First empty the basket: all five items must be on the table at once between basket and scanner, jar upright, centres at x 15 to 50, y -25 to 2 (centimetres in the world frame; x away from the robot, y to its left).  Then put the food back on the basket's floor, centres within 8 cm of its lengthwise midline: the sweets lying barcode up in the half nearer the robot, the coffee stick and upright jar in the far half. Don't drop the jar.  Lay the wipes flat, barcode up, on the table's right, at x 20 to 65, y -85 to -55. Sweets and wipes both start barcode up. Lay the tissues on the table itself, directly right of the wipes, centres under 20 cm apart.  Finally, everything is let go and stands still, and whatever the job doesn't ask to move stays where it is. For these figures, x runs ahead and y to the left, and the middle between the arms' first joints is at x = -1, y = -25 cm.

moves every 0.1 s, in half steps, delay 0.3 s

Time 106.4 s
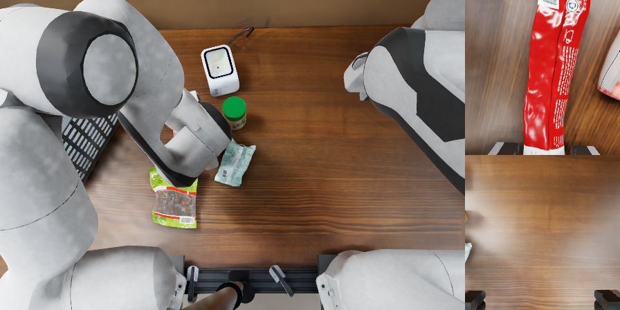C570 R577640335498600500600502500078e577554220 L485720344520598506470500596044e454573310

hold
L497484498
L494470498
L492442497500500503500
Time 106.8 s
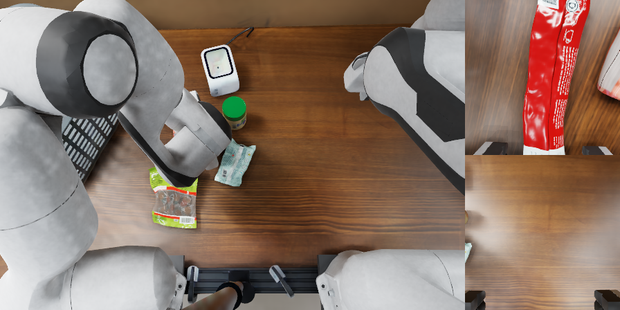C570 R577640335498600500600502500078e577554220 L485720344520598506470500596052e454573309

L489416495
L493404490495500507500
L500400486494500508500
L503422478494498508500
L503448472494496505500
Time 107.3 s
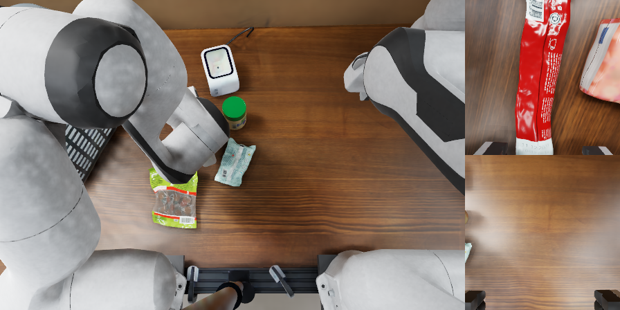C570 R577640335498600500600502500078e577554220 L483715346518598507471499596052e458569305

L499472470493496503500
L494486474493498500500
L493492478493498500500
L494492481493498500500
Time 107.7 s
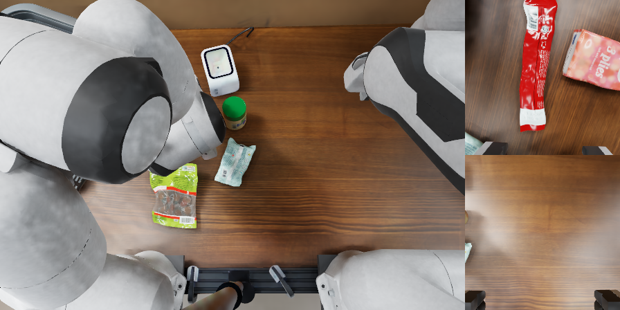C570 R577640335498600500600502500078e577554220 L484706346515599508472497596052e466560292

L495490487
L500490490
L503492495
L504496498
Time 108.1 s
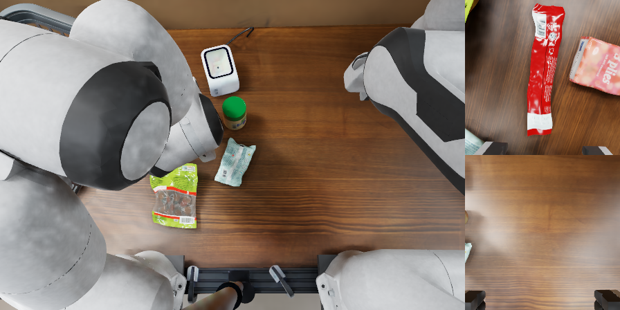C570 R577640335498600500600502500078e577554220 L483705344514599505471499596052e466559291

hold
hold
L499504502
L499504502
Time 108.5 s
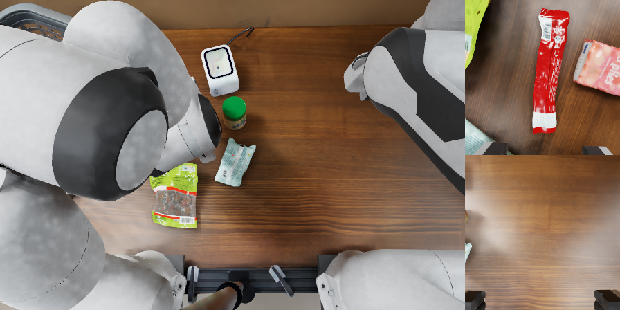C570 R577640335498600500600502500078e577554220 L483704343515599504471500596052e466558289

L499504502
L499504502
L499504502
L499504502
L499504502
L500522503500504500500
L503540502500508500500
L505558503500512500500
L506566509503512500500
L507562515503510500500
L507554515503506500500
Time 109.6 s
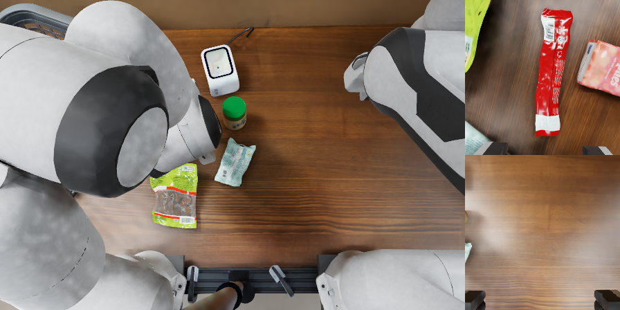C570 R577640335498600500600502500078e577554220 L483706342515599503472501596052e466559290

L507546515
L507532515506502499500
L507528515506502499500
L505526513506500499500
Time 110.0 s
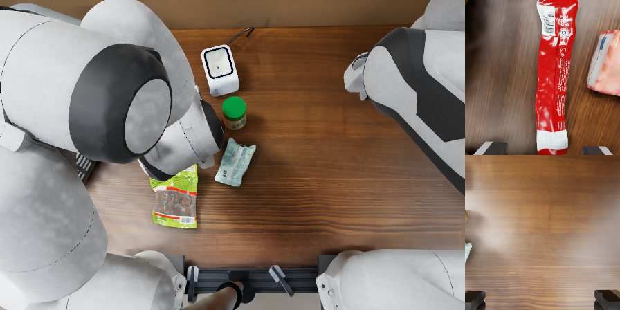C570 R577640335498600500600502500078e577554220 L483713342515599501477503597052e465564298

L503524512
L505526511
L503526510
L505526511
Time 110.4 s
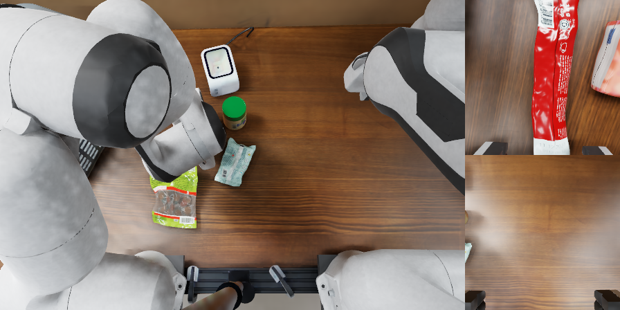C570 R577640335498600500600502500078e577554220 L484716342515599501477503597052e464567302

L505520511
L505516511
L505510511
L503508510
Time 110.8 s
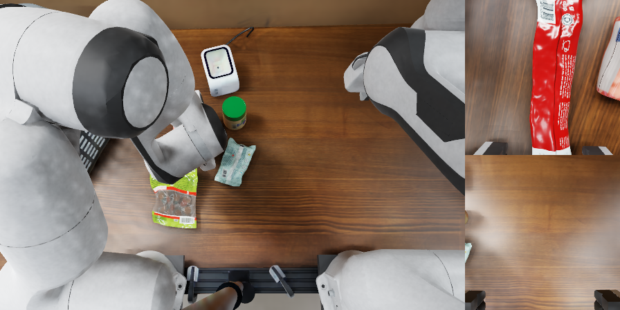C570 R577640335498600500600502500078e577554220 L484719342515599501477503597052e463569305

L503506510506500502495
L503506510506500502495
L504506508504502501494
L503506507503502500494
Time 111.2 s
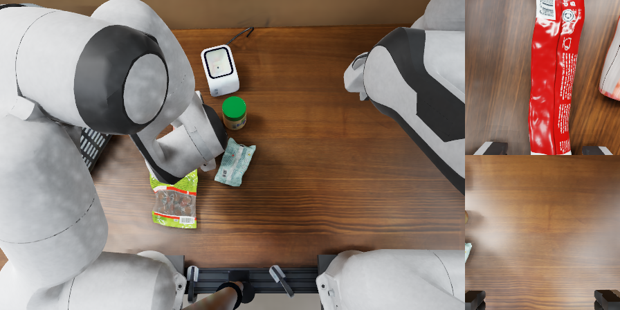C570 R577640335498600500600502500078e577554220 L484720342516599501477503597052e462570306

L499504504500500500495
L498502503500500500494
L497500500500500500494
L498498499500500500494
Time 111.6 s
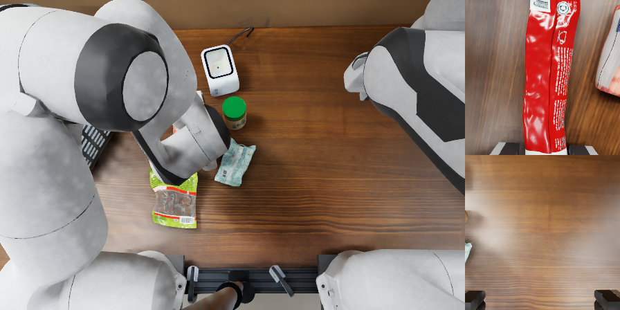C570 R577640335498600500600502500078e577554220 L485720343515599503477500597035e462571307

L498498499500500500494
L498498499500500500495
L498498499500500500494
L498498499500500500507
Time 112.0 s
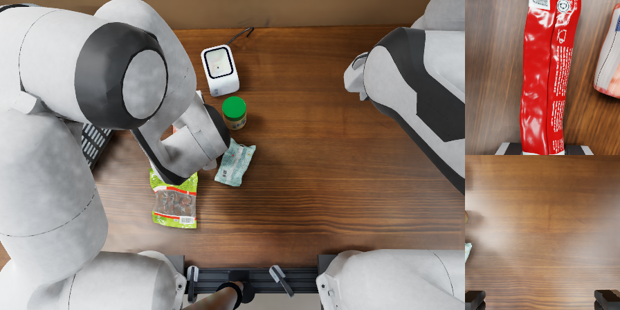C570 R577640335498600500600502500078e577554220 L484721343515599503477500597028e462572308

hold
hold
hold
hold
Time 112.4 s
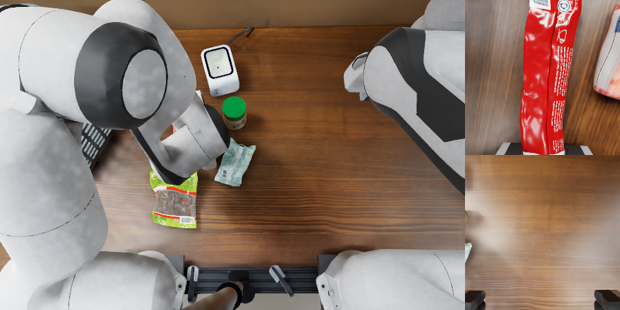C570 R577640335498600500600502500078e577554220 L484721343515599503477500597027e462572308

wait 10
L501478498
L501458498
L501434498
L500416497
L499400494498500499500
L496390492497502498500
L492392487497504498500
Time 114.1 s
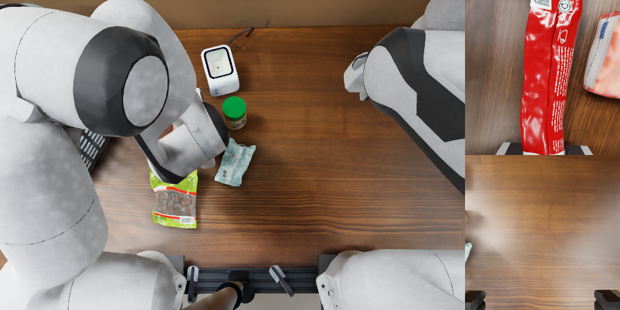C570 R577640335498600500600502500078e577554220 L484717344515599504478499598027e463568303

L486390485
L483390483494502498500
L483390483494502498500
L487410481
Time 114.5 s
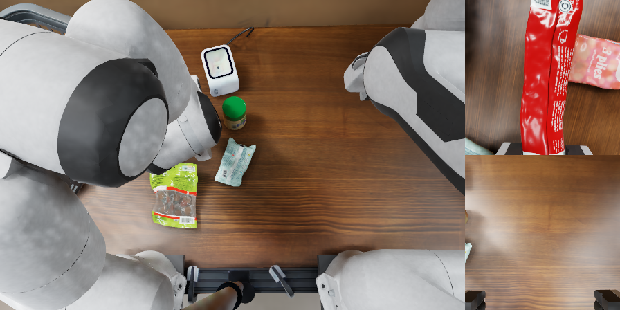C570 R577640335498600500600502500078e577554220 L483704345515599505481498598027e465558290

R488504496499502502500 L486410482496502499500
R477510494496504502500 L484410481
R465514490495506504500 L480402483496502499500
R465514490495506504500 L482418484
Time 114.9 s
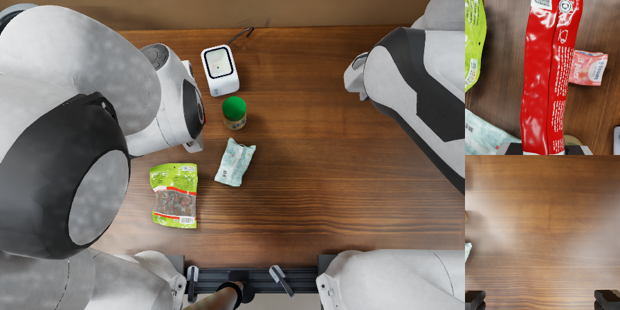C570 R577640335498600500600502500078e577554220 L480690346516599504484498599027e460551275

R451532490495506504500 L476414485496502499500
R439548489492508504500 L469412485496502499500
R428562488492508504500 L465406487494504501500
R440556491495508504500 L468420490
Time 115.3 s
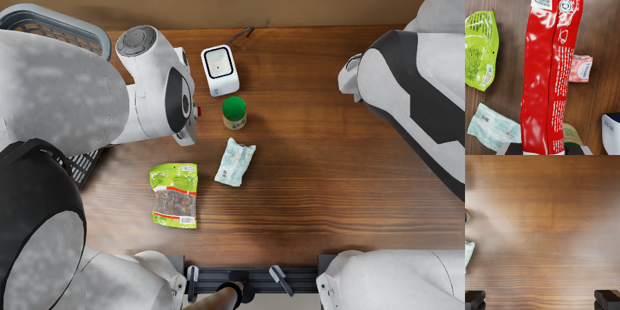C570 R574641334497600499600503498078e577554220 L478678345517598504487498599027e455548262

R439560493495508504500 L466418493496502502500
R436564494495510504500 L463414496496502502500
R430570492495510504500 L457408499496504502500
R440560494495508504500 L463420500
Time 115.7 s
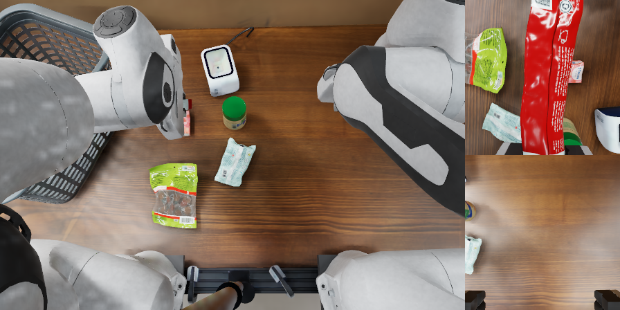C570 R566648332496600496600504496078e577552223 L474667345518598503491499600027e451546251

R439562493494508505500 L456420500497506500500
R434564492494510505500 L448420500497508500500
R427570492494512505500 L440416501494510501500
R439560493495510504500 L447430502494508501500
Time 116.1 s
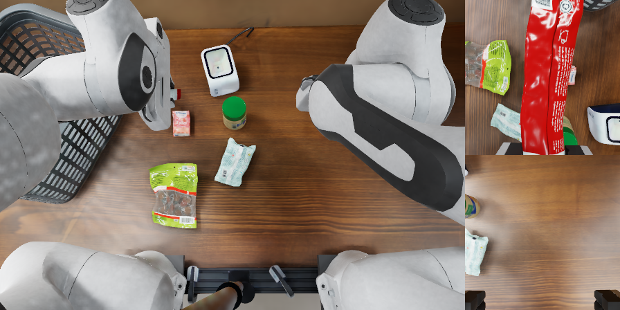C570 R557656331494600493600505493078e577551229 L470656345518598503492499600027e448547241

R436562494492510504500 L440432504496510502500
R433564494491512506500 L433436504496512502500
R425568491491512506500 L422434506494514501500
R436558494492510504500 L433444504494512501500
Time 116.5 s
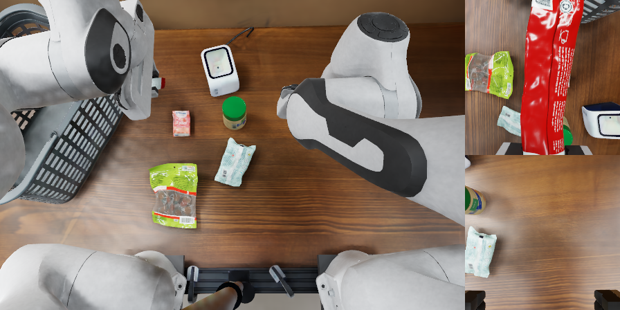C570 R548664329492599491599507489078e576549237 L463645346520598502496499600027e447548235

R432560496492510504500 L424452507494514501500
R428560498491512506500 L418462508494516501500
R421566498491512506500 L406464511494518501500
R431556500492510504500 L417472510493514503500
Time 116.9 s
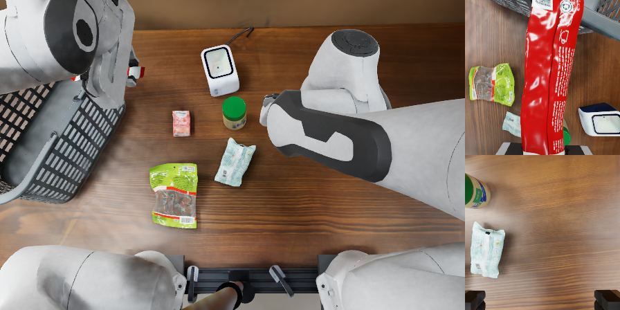C570 R541672327489599488598509485078e574548245 L455638347521598501502498600027e446548233

R430560499492510504500 L413486512493514503500
R424564500491512506500 L410500517493514503500
R416568497491512506500 L400508520490516503500
R428560498492510504500 L412510516490512503500
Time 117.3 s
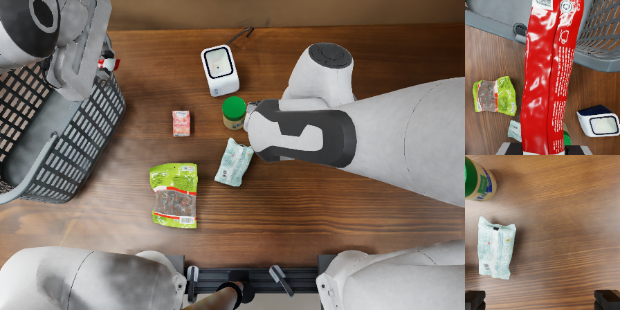C570 R531680325486598485597511480078e570548256 L444632348522598501510497599027e445548233

R426562497492510504500 L412522516490514503500
R424564497492512504500 L411532515490516503500
R416568497491512506500 L405542516490518503500
R430558499492510504500 L419536514490514503500
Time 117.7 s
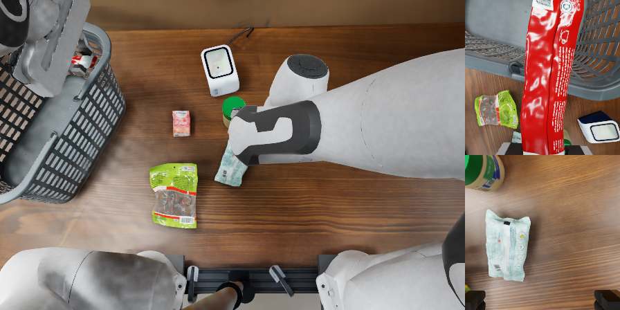C570 R522688324483597482596512476078e565550267 L432633350523597500517496599027e444548237

R437554499493508503500 L422546513492512504500
R443550501493508503500 L425556515492512504500
R444548499495508504500 L422568516495512504500
R453538501496508502500 L434558517495510504500
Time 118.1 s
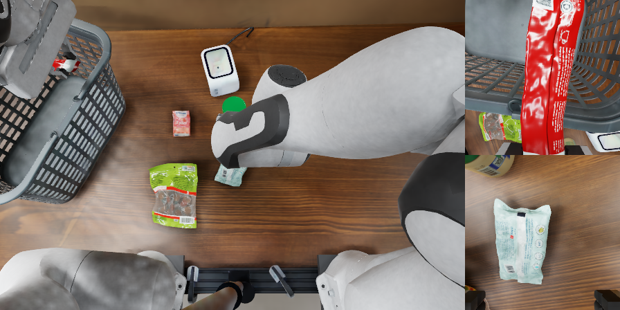C570 R513696323481596479595513472078e560554277 L422638351524597497524497597027e443547244

R466528500499506502500 L438566515496508502500
R476518503 L441572517496508502500
R483510503 L440582516497508500500
R486508502 L448568514497506500500
